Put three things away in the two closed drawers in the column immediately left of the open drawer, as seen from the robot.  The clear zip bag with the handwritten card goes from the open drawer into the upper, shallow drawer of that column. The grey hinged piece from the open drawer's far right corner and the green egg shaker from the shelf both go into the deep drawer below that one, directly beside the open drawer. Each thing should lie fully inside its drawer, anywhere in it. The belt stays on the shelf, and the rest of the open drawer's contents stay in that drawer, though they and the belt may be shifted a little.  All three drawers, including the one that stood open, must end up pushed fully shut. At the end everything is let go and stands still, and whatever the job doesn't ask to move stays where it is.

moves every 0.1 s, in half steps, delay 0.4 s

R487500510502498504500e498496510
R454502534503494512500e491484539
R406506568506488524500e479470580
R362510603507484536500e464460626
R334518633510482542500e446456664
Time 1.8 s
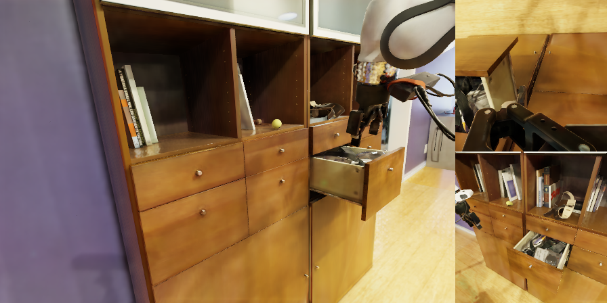C512 R597535411507596528416520450088e653451292

R330524653510486542500e429462685
R345534657512490536500e419476687
R371536643511492530500e419490666
R407530611509494520500e434498626
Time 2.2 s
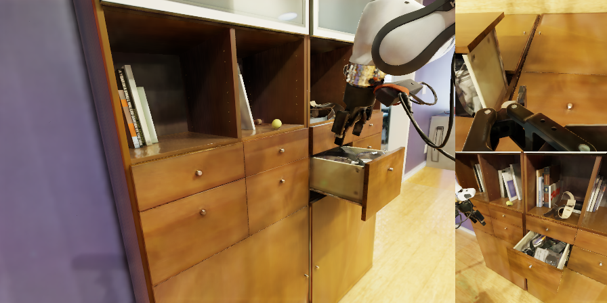C512 R585536419494594534417514446088e651449299

R443516574505496511500e458502578
R469498543502498505500
R482486523
R488482512
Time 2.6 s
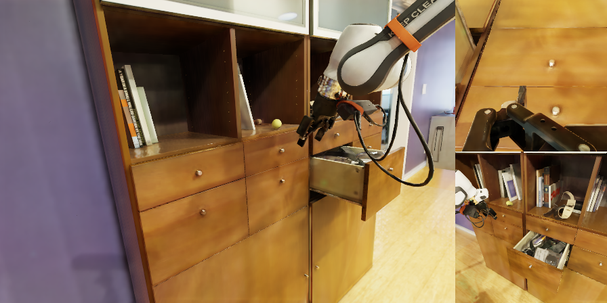C512 R564540438475588539418502443088e642445320

R493484508
R494488507
R496490506
R498494505
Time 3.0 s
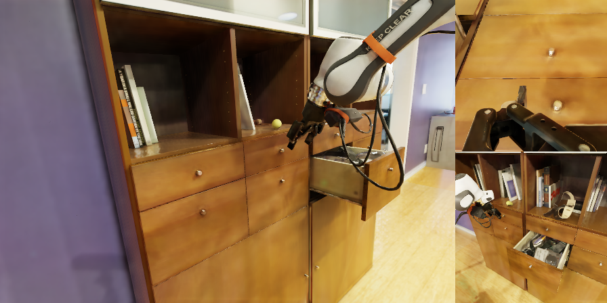C512 R559543444472587540418501443088e638445329

hold
hold
hold
hold
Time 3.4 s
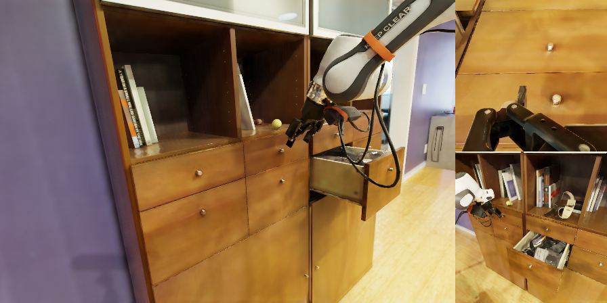C512 R559541445471587541418500442088e638445329

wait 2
R490514513500500500460
R480524529500500500460
R470530542500500500461
R467532548501500502471
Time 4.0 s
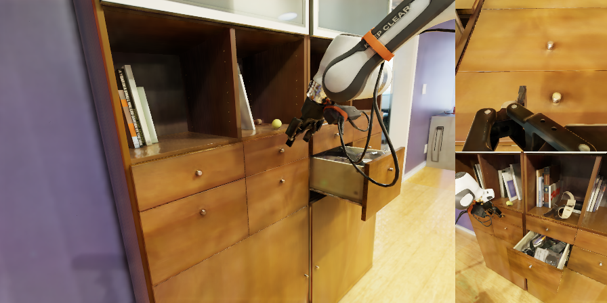C512 R558541446471587541419500442088e637445329

R467528548503500501480
R469524544503500501490
R476514535
R480510529
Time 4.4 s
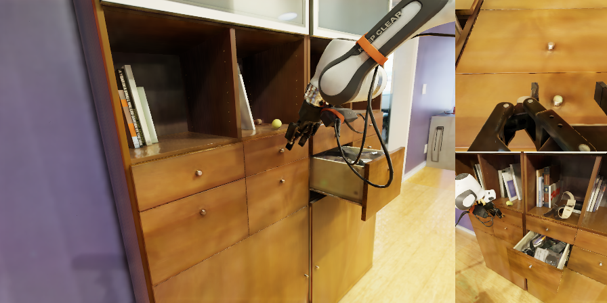C512 R557544448471587540419500442060e635446332

R483506525
R486506522
R486506522
R486506522
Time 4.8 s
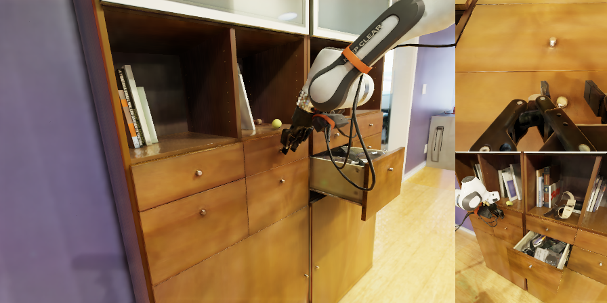C512 R553548453472588539419500442044e631447339

R487506519
R489504516
R492500512
R493498510
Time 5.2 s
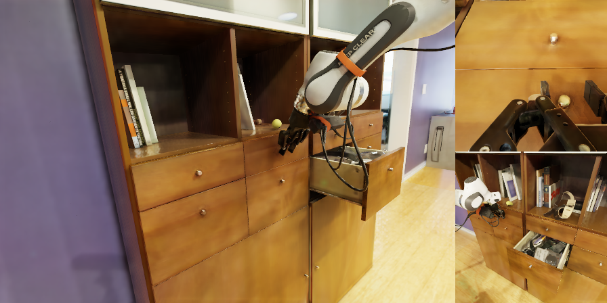C512 R552549455472588539419500442044e629448341

R494496507
R496498506
hold
hold
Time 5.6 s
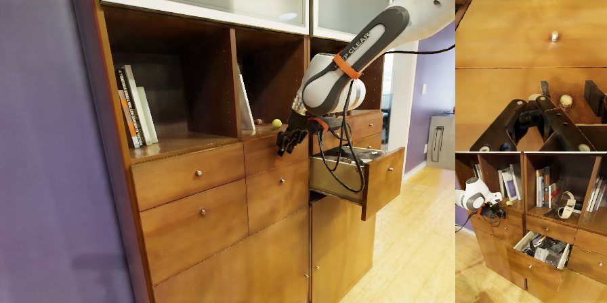C512 R551550456472588539419500442044e628449343

hold
hold
R502500499500500500460
R502500499500500500460
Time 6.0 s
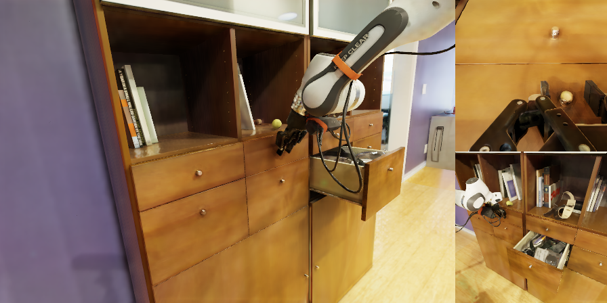C512 R550550457471587540419500442044e628449343

R502500499500500500460
R502500499500500500469
R502500499500500500479
R502500499500500500486
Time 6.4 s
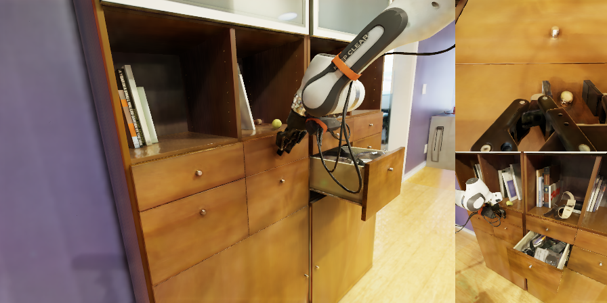C512 R550550457471587540419500442036e628449343

R502500499500500500486
R502500499500500500486
hold
hold
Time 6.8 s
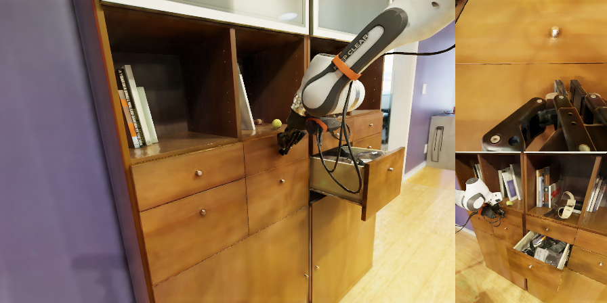C512 R550550457471587540419500442014e628449343

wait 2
R519500474
R536500449497500499490
R538500448
R554500425497500497490
R566500407494500496490
R576500396493500494490
R582500384493500494490
R587500380490500493490
R586500378490500493490
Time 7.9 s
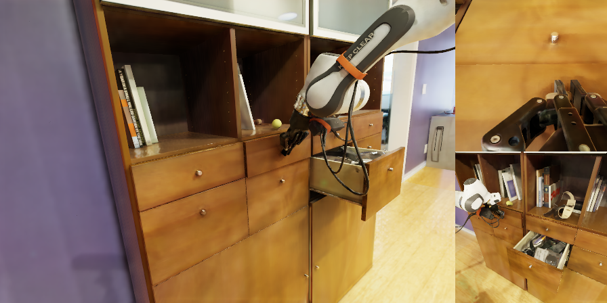C512 R552550454471587541419500442014e630448340

R588500378490500493490
R589500377492500493490
R588500378492500493490
R587500380492500493490
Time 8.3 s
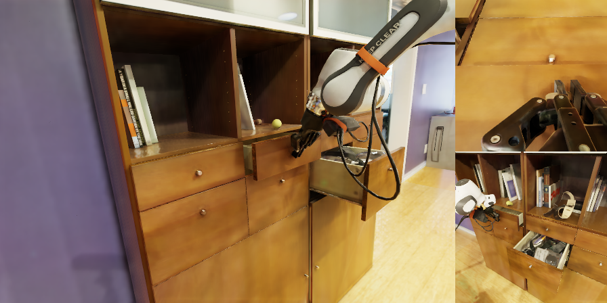C512 R560550444472588539419500442014e636446332

R581500387492500493490
R572500397493500494490
R565500410495500494490
R552500426496500495490
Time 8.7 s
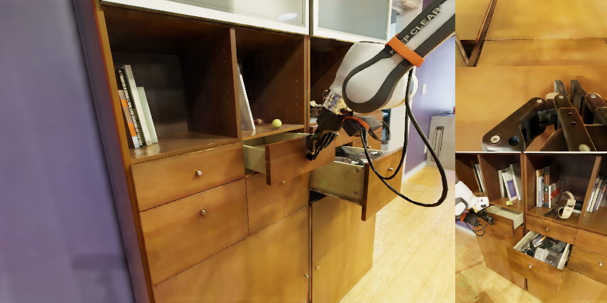C512 R568550432473589537418499442014e644445320

R546500436
R539500445
R537500451
R534500454
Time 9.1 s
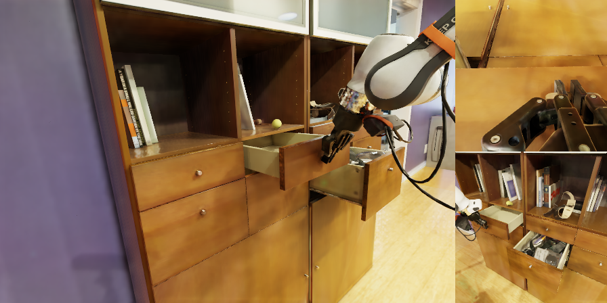C512 R576550421474590535418499442014e651446310

R532500455
R531500457496498495490
R531500457496498495490
R529500461496498495490
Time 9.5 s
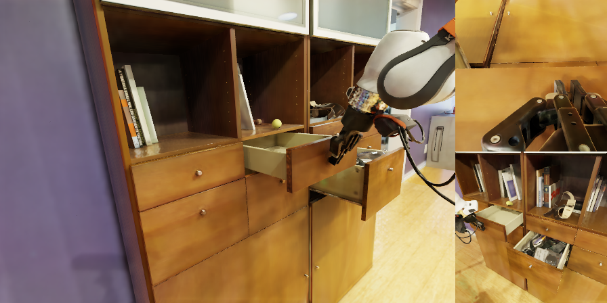C512 R579550417475590535418499442014e654448304

R525500467
R520500471
R519500474
R518500477
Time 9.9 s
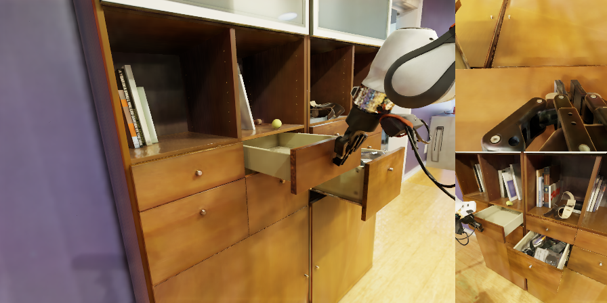C512 R581550414475590534418499442014e657449301

R516500477
R515500480
R511500484
R507500490
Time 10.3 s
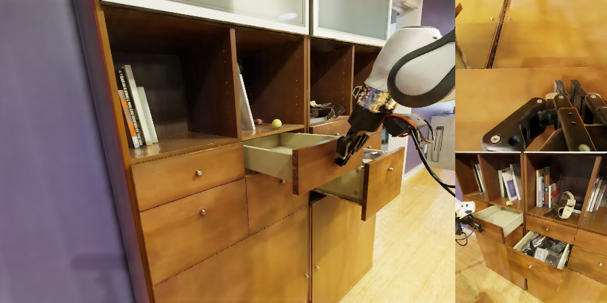C512 R582550413475591534418499442014e658450299

hold
hold
R496500506
R496500506
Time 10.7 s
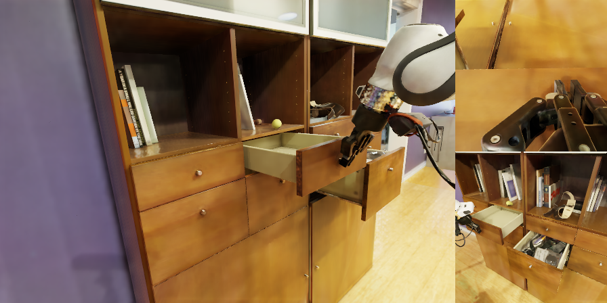C512 R584550410476591533419499442014e659451297

R496500506
R496500506
R496500506
R496500506
R496500506
R496500506
R496500506500500500540
R496498506500500500540
R502468504498508501540
R507440501495516504540
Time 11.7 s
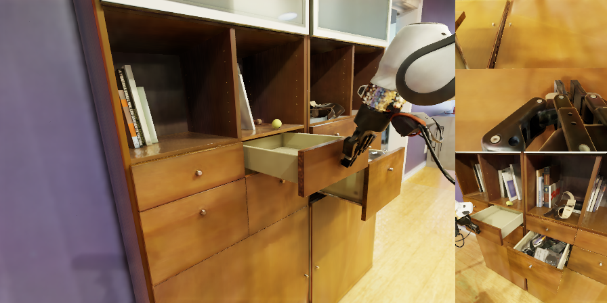C512 R584550409476591533419500442014e660451296

R518400496490526507540
R528370490486534508540
R541372499484540509536
R548388509484542509526
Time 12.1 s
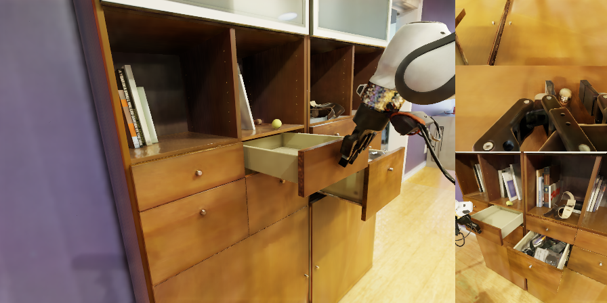C512 R584548410476591533419500441039e660452295

R558430531484540509517
R563466548481540506508
R561490554481536506500
R561502563478534505500
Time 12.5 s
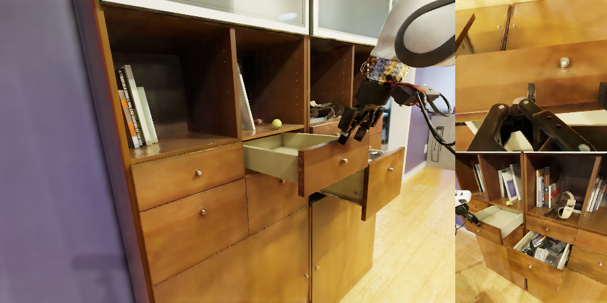C512 R587532411479593531412496452076e661454290

R560506570478534505500
R559506574478534505500
R543504557482528504500
R544504559482528504500
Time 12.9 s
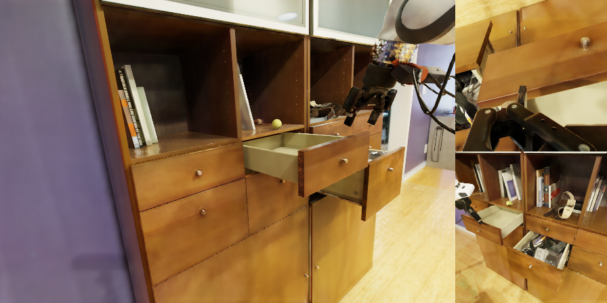C512 R596525417482594530406493467088e659453290

R548502559482530504500
R557500569482534504500
R546500554486528502500
R549502557486528502500
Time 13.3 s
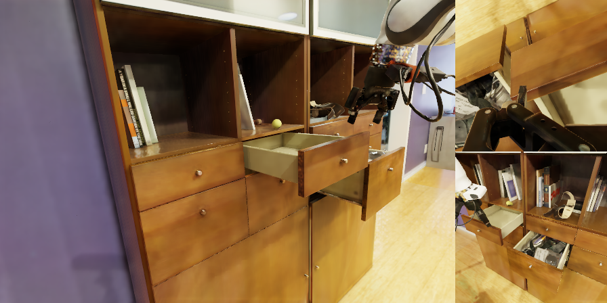C512 R604526427485596526403490479088e654449298

R551504560483530501500
R559504568483534501500
R549504555485528500500
R550508559487530499500
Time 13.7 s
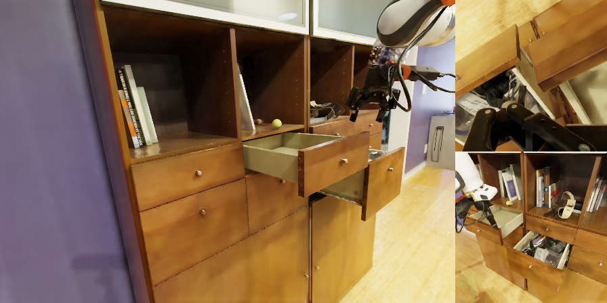C512 R612526436487597522401489491088e650447306

R552512562485532500500
R560514570484536498500
R549512555487528499500
R550518559486530498500
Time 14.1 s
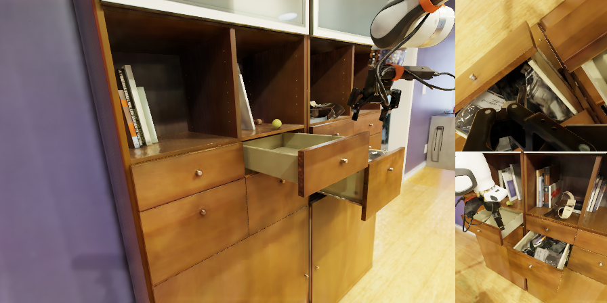C512 R619527444490598518401489503088e647445316

R549522561486532498500
R557524569486534498500
R546518554488528499500
R548524558488530497500
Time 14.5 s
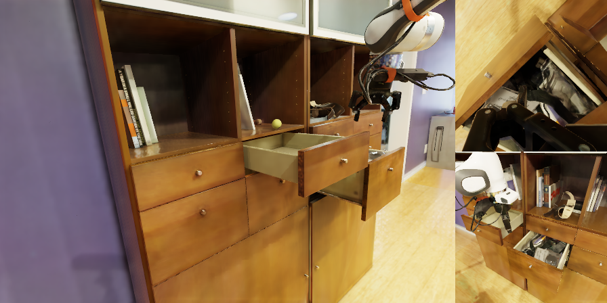C512 R626529453493599514402491515088e645445326

R547528560488532497500
R552532567488536497500
R543526553489528496500
R545530557489530496500
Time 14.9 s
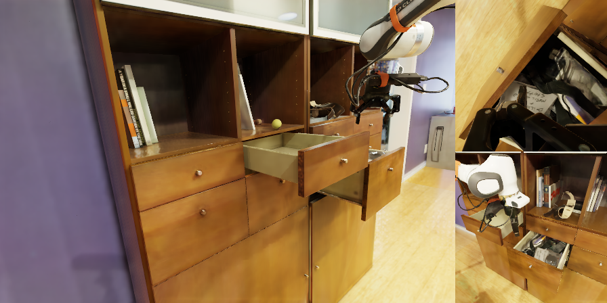C512 R633533462496599510404493526088e642446337

R546530558489532496500
R552534567489536496500
R541526552492528497500
R543528557491530495500
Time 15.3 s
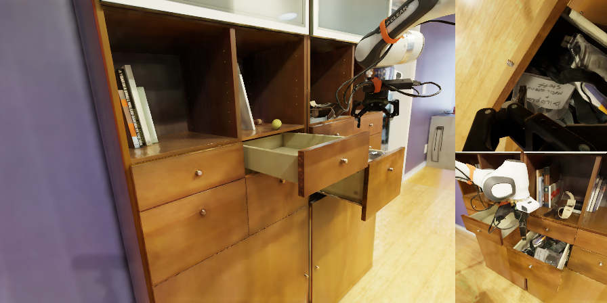C512 R639538470499600506407497538088e641449347

R542530560489532496500
R548532568489536496500
R538524555492530497500
R540528559492530497500
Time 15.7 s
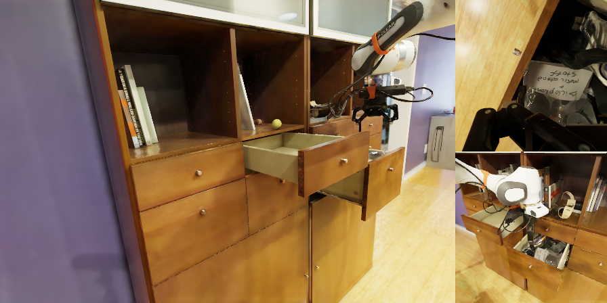C512 R646543478503600503412501548088e640454358

R536526556492530497500
R533522555495530498500
R532520552495528498500
R524514544496524500500
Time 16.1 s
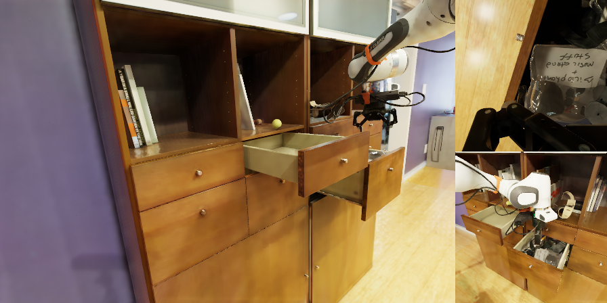C512 R652549485506600499419506558088e639460368

R521510537496520500500
R516504530497518499500
R511502526497518499500
R510500522498518501500
